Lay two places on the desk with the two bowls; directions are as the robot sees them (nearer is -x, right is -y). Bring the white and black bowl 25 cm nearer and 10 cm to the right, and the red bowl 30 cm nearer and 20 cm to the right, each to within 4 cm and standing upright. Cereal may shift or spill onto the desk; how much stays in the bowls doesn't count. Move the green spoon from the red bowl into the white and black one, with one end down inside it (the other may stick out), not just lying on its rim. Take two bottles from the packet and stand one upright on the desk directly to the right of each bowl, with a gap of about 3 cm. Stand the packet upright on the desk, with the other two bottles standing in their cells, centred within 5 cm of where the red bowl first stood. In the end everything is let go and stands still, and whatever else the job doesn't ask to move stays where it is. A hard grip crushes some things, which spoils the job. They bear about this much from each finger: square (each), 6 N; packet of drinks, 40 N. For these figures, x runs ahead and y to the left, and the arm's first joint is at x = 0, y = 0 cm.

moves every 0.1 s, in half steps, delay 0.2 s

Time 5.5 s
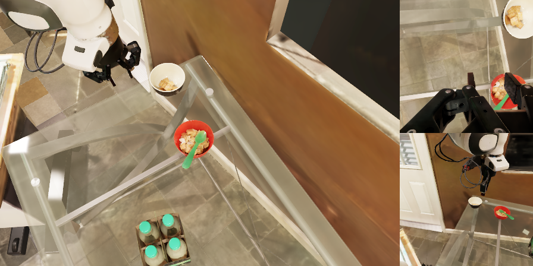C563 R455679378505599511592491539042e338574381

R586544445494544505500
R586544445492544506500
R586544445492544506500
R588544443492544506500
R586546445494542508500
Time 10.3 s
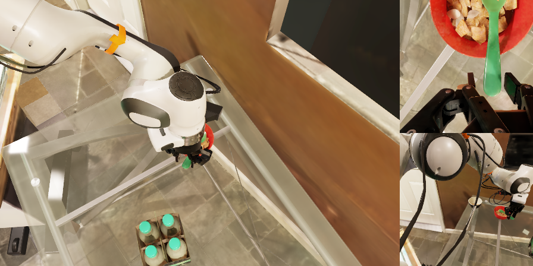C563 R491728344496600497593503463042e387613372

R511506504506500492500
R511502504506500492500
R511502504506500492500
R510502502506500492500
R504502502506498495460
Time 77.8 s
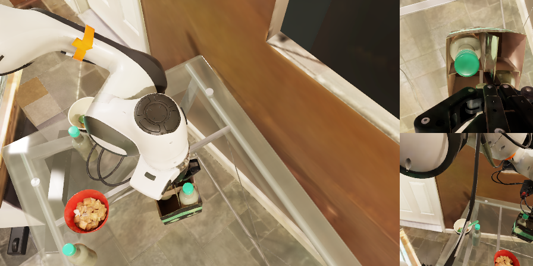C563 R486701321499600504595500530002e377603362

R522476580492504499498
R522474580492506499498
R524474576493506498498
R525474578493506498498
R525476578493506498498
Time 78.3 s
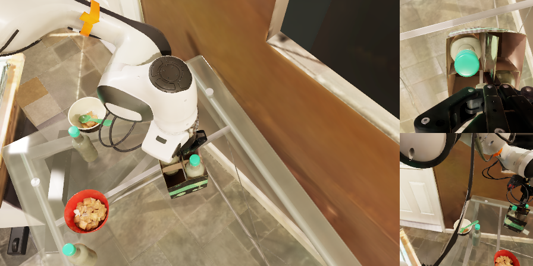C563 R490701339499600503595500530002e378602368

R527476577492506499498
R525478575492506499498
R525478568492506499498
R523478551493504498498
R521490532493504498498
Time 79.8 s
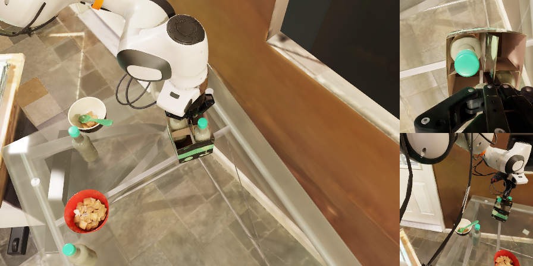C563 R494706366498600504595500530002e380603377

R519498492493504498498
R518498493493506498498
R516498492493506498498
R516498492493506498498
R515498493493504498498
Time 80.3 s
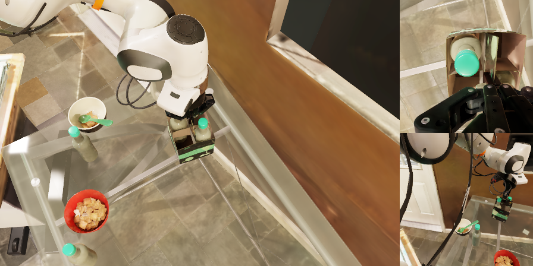C563 R495706366499600503596500529002e381603377

R515496493
R513496494
R511496494
R506496495
R503496497
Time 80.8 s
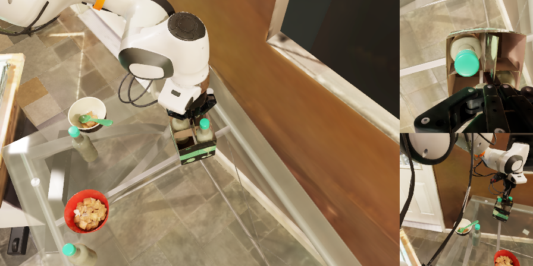C563 R496706365500600500596500528002e381603377

hold
hold
R497498503
R496498501
R496498501
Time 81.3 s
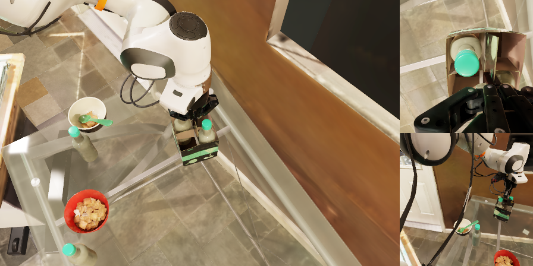C563 R497706365500600500596500528002e382604377

R496498501
R496498501
R496498501
R496498501
R497498500
R497496500501500502514
R497496500501500502514
R500498500501500502512
R496506501
R488476502
R486440501
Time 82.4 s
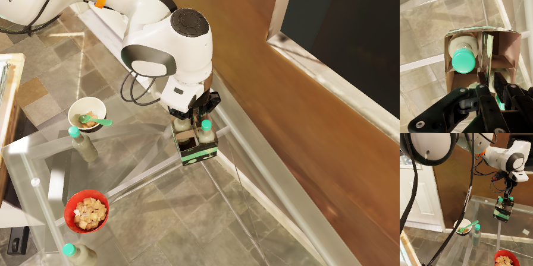C563 R498704365500600500596500528017e381604377

R488404502
R491380502
R496374501502500499528
R500380500502500499528
R503424500500500500525
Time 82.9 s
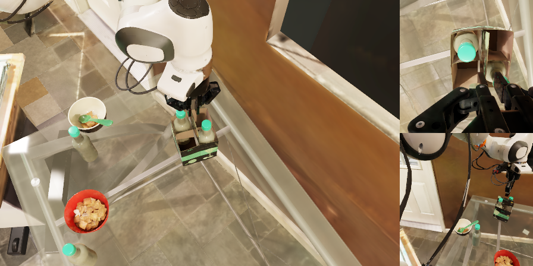C563 R497690365499600500596501528018e379601378

R503466500500498500515
R503500500500498500506
R503514500
R502516499
R502516499
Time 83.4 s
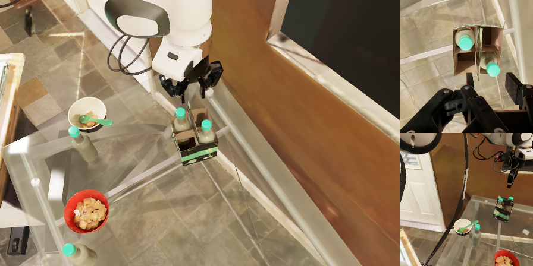C563 R497676365500600500596500527045e376598378

R503514500
R503510500
R503504500
R504500499
R504498499
R504498499
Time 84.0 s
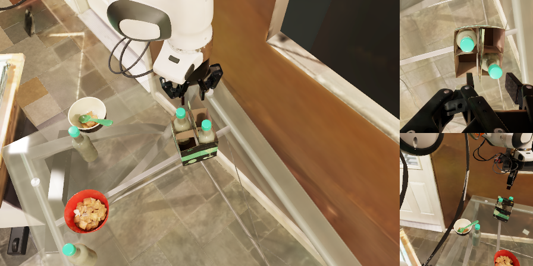C563 R496678365499600500596501528045e377599378

R504498499
R504498499
hold
hold
hold
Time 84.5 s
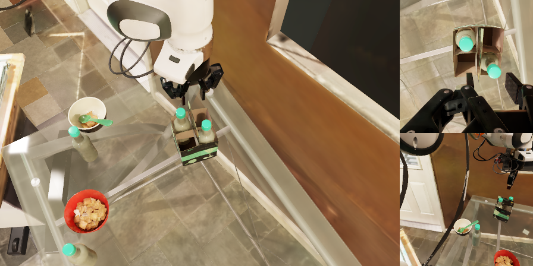C563 R497678365500600500596500528044e377599378

hold
hold
hold
hold
hold
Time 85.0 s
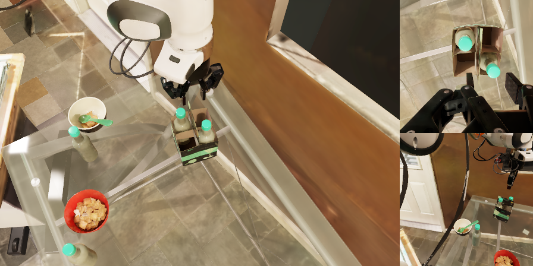C563 R497678365500600500596500528044e377599378

hold
hold
hold
hold
hold
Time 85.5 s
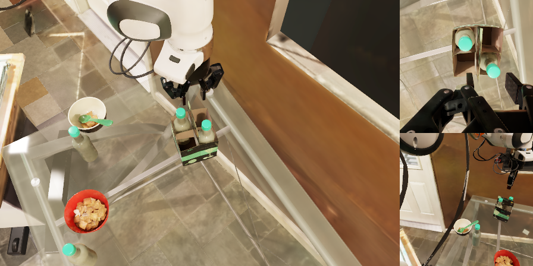C563 R497678365500600500596500528044e377599378

hold
hold
hold
hold
hold
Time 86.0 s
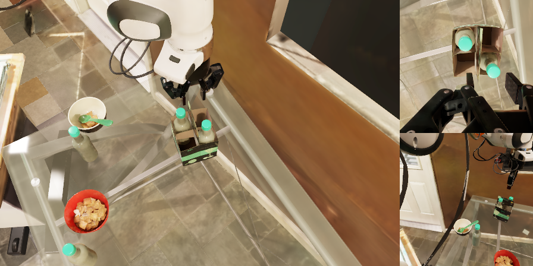C563 R497678365500600500596500528044e377599378

done
